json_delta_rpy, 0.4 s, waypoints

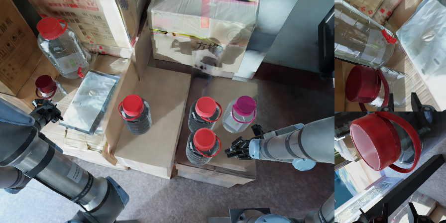R 314 -266 844, -12 86 -49, -47 -49 -74, 29. L 566 567 907, 79 7 -61, -49 -54 -69, 28. Camera 60 6 1832, 43 0 -90, -3 -100 -2

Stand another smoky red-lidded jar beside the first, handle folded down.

{"right": {"position": {"x": 26.1, "y": 23.4, "z": -80.9}, "rotation": {"roll": 0.9, "pitch": 0.5, "yaw": 0.8}}, "left": {"position": {"x": -0.7, "y": 3.6, "z": 0.8}, "rotation": {"roll": 0.7, "pitch": -0.2, "yaw": -0.3}}}
